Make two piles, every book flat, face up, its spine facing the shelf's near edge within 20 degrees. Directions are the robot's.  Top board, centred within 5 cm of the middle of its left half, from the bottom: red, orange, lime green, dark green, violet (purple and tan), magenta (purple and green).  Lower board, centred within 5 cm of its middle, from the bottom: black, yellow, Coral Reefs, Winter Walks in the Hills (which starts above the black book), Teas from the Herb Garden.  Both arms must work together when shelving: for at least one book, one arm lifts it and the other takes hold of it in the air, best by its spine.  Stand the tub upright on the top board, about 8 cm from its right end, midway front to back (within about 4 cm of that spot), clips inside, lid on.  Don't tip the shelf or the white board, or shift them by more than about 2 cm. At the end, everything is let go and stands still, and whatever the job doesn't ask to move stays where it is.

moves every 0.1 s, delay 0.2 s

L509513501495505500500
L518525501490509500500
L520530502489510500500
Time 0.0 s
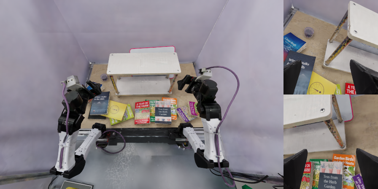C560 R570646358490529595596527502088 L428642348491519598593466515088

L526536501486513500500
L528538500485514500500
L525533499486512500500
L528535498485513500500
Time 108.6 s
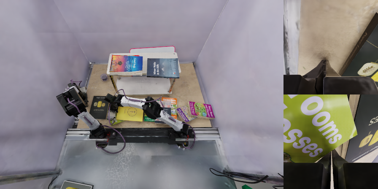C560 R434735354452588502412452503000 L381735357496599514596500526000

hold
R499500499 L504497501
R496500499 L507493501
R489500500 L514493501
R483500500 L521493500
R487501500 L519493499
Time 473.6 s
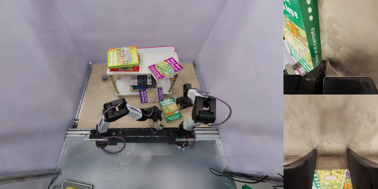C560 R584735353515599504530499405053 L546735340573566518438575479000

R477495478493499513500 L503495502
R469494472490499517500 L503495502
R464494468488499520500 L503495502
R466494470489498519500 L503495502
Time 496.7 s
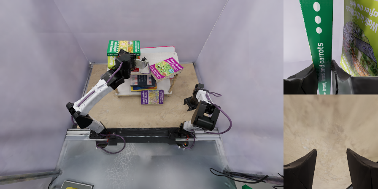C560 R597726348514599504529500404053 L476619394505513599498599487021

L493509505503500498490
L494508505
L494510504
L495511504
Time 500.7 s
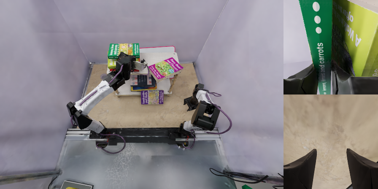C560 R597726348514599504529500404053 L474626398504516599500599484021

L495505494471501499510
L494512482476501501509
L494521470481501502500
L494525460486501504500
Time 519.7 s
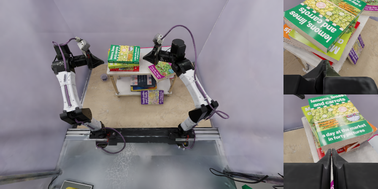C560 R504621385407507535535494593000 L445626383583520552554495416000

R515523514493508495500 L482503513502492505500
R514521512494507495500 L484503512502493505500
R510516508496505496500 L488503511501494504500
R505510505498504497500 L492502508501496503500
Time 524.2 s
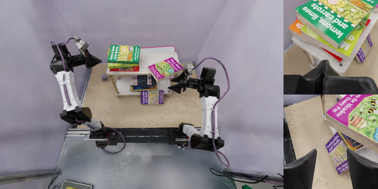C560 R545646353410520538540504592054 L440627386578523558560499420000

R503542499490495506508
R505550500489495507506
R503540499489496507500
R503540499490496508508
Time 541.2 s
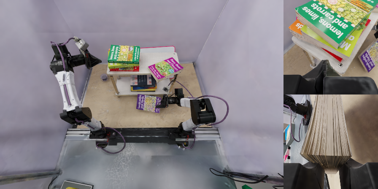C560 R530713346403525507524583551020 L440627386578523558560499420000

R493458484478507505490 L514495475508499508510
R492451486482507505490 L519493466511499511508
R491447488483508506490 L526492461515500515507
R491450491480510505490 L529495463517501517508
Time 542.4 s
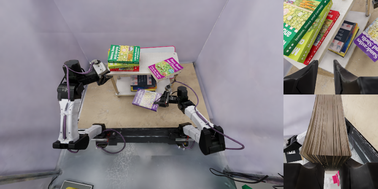C560 R523684340405525521525597497020 L462631358575529560548540422035

R492458505494512506490 L513514492518496515510
R493462504495510506490 L511514495516496513508
R492458504496511507490 L511516494517496513511
R492456505495512507490 L510515494519495513511
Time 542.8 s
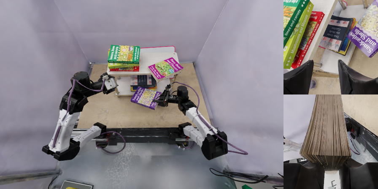C560 R521678339407526526523596486020 L468635349575530560537555425045

R493460505497511507490 L508512495517495511508
R494456505498512508490 L511511492519496511510
R495454505497513508490 L511510494521494510509
R496458505499512508490 L509510497518493509506
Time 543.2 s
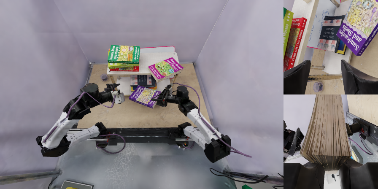C560 R518671339409527531519595474020 L474643341574532559524570433058

R496454505499512509490 L513509494519494509500
R497455505500513509490 L511504499519492507500
R497455505499512509490 L514505497519493506500
R498459505502510509490 L515503496516494505500
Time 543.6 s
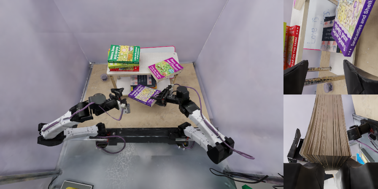C560 R517666338411528536515593465020 L479649337573531560513581443064

R501465507505508508490 L513499501514492503500
R502470507507506508490 L513497503512492502500
R501471505508504507490 L512498502510493502500
R501469504509502508490 L510499501508495501500
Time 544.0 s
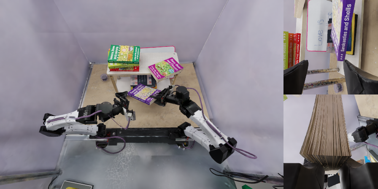C560 R516663339414530541511590458020 L485652333571528565506589456064

R500469503510502508490 L509498500507496500500
R500470502510501507490 L508499500506496500500
R500473502510501507490 L509499499506497501500
R499478503509501505490 L510501498506497501500
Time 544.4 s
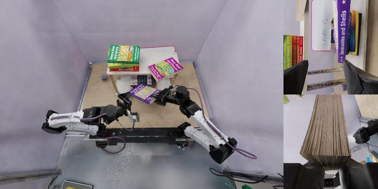C560 R516662339414529542510590458020 L487653333569526568504592461064

R499486503506500504490 L507501499505497501500
R499493502503500502490 L504500499504497500500
R499498501 L502498500503497499500
L501498500502498499500
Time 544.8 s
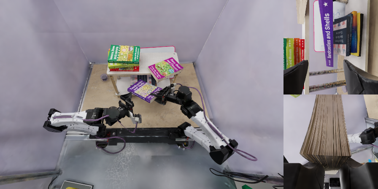C560 R516656339413522545505593464020 L490653332568524569502593464064

R500503501
R500503501
R500504501
R500503501
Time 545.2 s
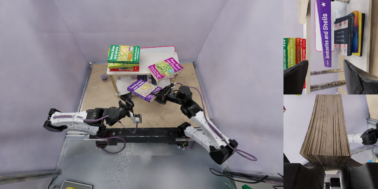C560 R516655340413520545504594466020 L490653332568523570503594466064

R500503500
R500502499
R499502499
R500502499
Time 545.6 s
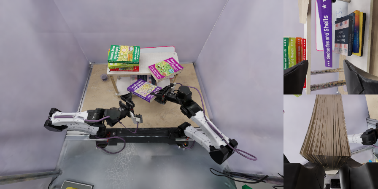C560 R516655340413521545504594465020 L490653333567522571504594467064

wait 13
L508503507
L515505513
L521506518
L521506520
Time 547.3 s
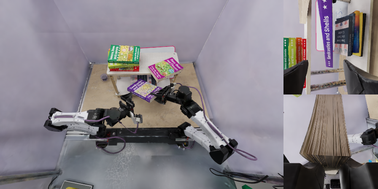C560 R516655340413521545504593465020 L491653333568523570503594466064

L520502516
L513498511500501497500
L510494509501500495500
L508493509501500496500
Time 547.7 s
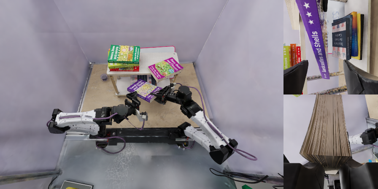C560 R516655340413521545504593465020 L498658338566526570499594466064

L508495511501499496500
L508497511
L508496511501499497500
L508496510
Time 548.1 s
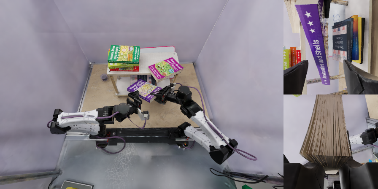C560 R516655340413521545504593465020 L500658339567525570500594466064

L506496510
L503494508
L501493506500499497500
L500493505500499497479
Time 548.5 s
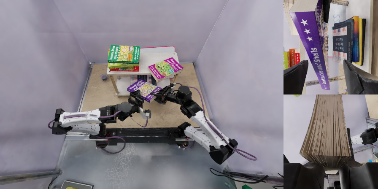C560 R516655340413521545504593465020 L502659341567525570500594466064

L500494505500499497479
L500493505500499497484
L500493505
L500494503
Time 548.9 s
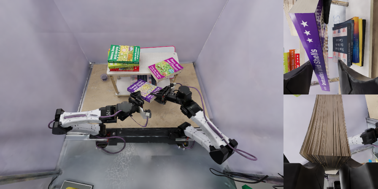C560 R516655340413521545504593465020 L502659341567525570501594466044

L501495501
L501495500
L501496500500500499478
L500496500500500499478
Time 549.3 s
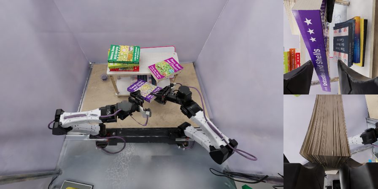C560 R516655340413521545504593465020 L502658342567524571502594466044

L500496500500500499484
L500497500
L500498500
hold
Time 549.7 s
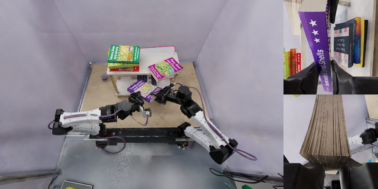C560 R516656340413521545505593464020 L502658342567524571503594466022

hold
L500499500500500500478
L500499500500500500478
L500499500500500500481
L500499500500500500481
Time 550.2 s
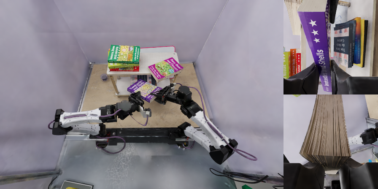C560 R516656340413521545504593465020 L502658342567524570503594466020

L500499500500500500481
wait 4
R500500500500500500514
R500500500
hold
R500503500499500499492 L499498500
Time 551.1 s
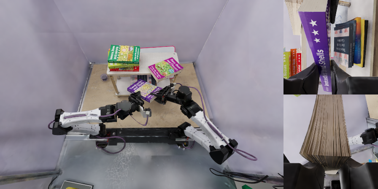C560 R516655340413520545504594465025 L502658342567524570502594466019

R500503500499500499490 L499498500
R500503500499500499492 L499498500
R500503501
R500502501
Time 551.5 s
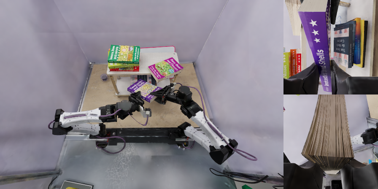C560 R516655339413520545504594466023 L502657342567524570502594465019

R500502501
R500502501499500499522
R500502500499501499522
R500502500500500499516
hold
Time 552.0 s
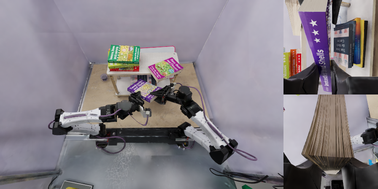C560 R516655339413520545504594466044 L502657342567524570502594465019

R500502501
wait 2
R510499496
R516498493
R520496489
R515496489
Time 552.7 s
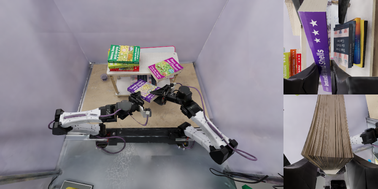C560 R517655339413521545504594466045 L502657342567524570502594465019

R511497488
R509497489498497500500
R509498491498498500500
R509496490
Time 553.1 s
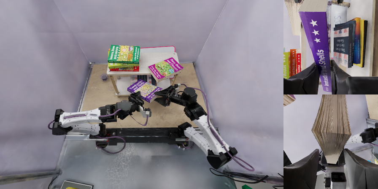C560 R522654337414520547503594467045 L502657342567524570502594465019

R508496490
R508496491
R508496491
R506496491
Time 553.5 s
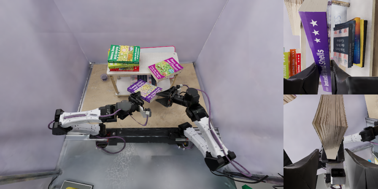C560 R525654336414520547503594466045 L502658342567524570502594465019

R503496492500497500500
R501497494500497500500
R500497495
R500498496
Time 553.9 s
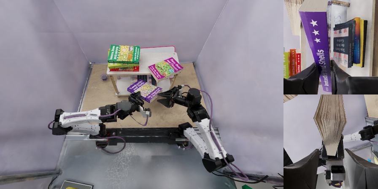C560 R527653334414520546504594466045 L502658342567524570502594465019

R500497497
R500497498
R500498498
hold
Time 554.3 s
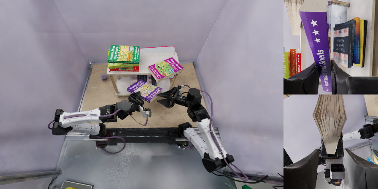C560 R527653334413520545504594466045 L502657342567524570502594465019

hold
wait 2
R505496508501504499508 L498491489501497501490
R511491515503508498508 L495483477502494501490
R515486522505512498506 L492474467502492502490
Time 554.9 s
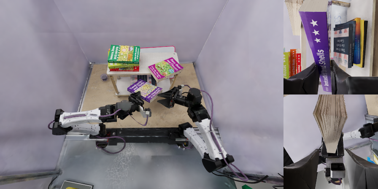C560 R527652334413520545504594466046 L502657342567524570503594465019

R511490517504509498500 L493475474501493501490
R512492519504509497508 L487467487503489501490
R515494525504512496508 L486464491504489502490
R518490530505515496506 L483459491505487504490
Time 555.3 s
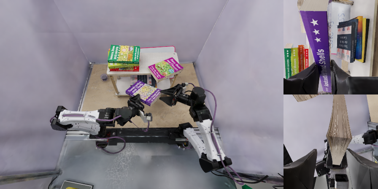C560 R530647336416518552502596471053 L501651334564522574504595469019

R519487529506515496508 L481455499506486505490
R520486528506515496508 L478456508507485506490
R522486529506516496506 L476459515507484508490
R516491523504512497500 L480473512506488509490
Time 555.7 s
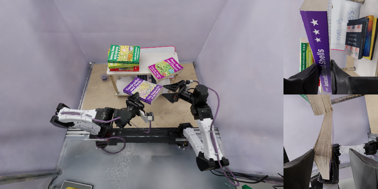C560 R536643344425517564502597477067 L499636331557516580510596474019

R517491522504512496507 L482473515506489511490
R519490524504512496507 L481472519506489512490
R523485527506515496505 L480465523506487512490
R518490523504512497500 L483472518505490510490
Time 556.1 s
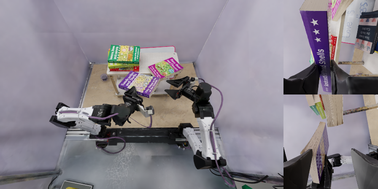C560 R540640349431516571502598480072 L496627334550513585511597479019

R518490522505512497500 L482474519505490511490
R521487523506513496500 L483476522505490512490
R526482527508515496500 L482470527505489512490
R520484523507512496500 L486476520504491511490
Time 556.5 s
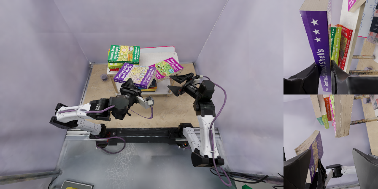C560 R544637354439515578502598483074 L491617340541510591511598484019

R513489516505508497500 L486480523503491511490
R507494510504505498500 L488483528502491511490
R505495507503504499500 L487482537501490512490
R505496506503504499500 L492487528500493511490
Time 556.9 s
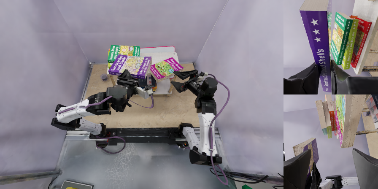C560 R549634358446514583504599486074 L487609347531507595511599489019

R505496506503504499500 L495491527499496510490
R504496506503503499500 L497494530499497510490
R503497504502502499500 L495494539499495510490
R501498503 L496497532499496509490
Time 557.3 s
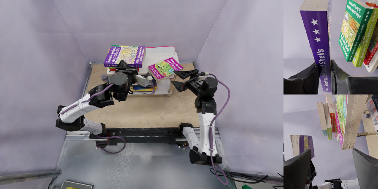C560 R550633359448513585504599487074 L482603357519506598509599492019

L498498532498497508490
L498497533498498507490
L496495541498497505490
L496499532498497506490
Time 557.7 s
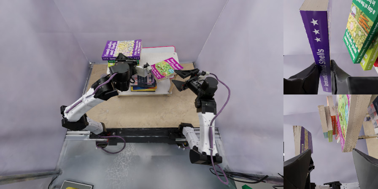C560 R551633360450512586505599489074 L480601369510507599506600493019

L497502532498498506490
L498502533498499506490
L495499541499498504490
L494513539499497503490
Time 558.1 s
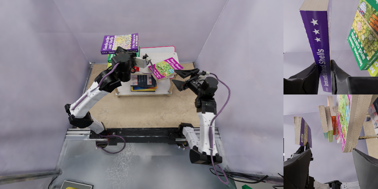C560 R551632360450512586505599489074 L477601380503507600503600493019

L499526529
L504529516499503502490
L505527510500504501490
L502515505502504498490
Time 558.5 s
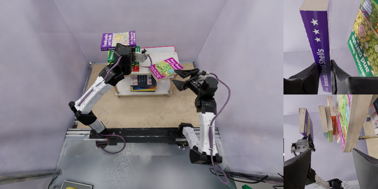C560 R551632360450512586505599489074 L474607391495509599500600491019

L495507503504503496490
L493500501504502496490
L494499500504502496490
L496498500503502497490
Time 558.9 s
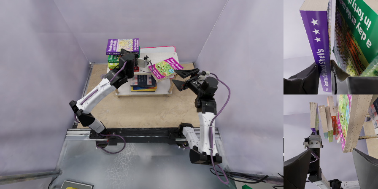C560 R551632360450512586505599489074 L476617394498511599498599489019

L497501501502502498490
L497502501
L496502501
L496502500
